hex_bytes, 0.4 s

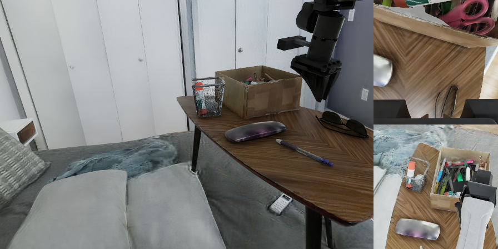R 345 218 646, -10 98 17, 82 -1 57, 22. Camera 304, -2 39 92, 100 6 0

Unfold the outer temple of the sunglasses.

80580A7F68018077F3B4B
